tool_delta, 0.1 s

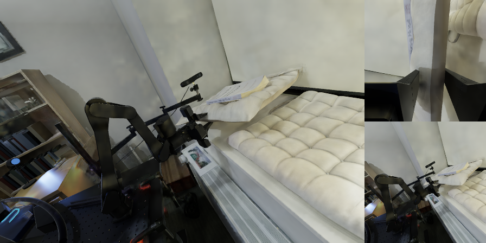R 4 278 547, 89 -3 46, 11 98 -15, 30. Camera 411, -17 42 89, 92 38 0

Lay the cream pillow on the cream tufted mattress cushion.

R513489499505501503470
